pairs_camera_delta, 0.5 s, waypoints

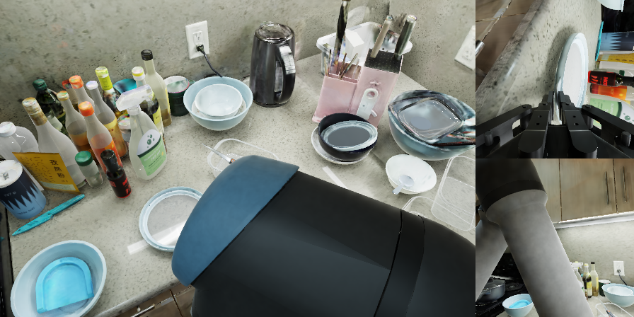R -49 174 827, -83 8 56, -44 -70 -56, 6. Camera 766, 0 -66 -76

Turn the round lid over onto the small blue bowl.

position x=-6 y=-55 z=-63 rotation rx=-1.3 ry=-3.9 rz=+3.9 grip=-6
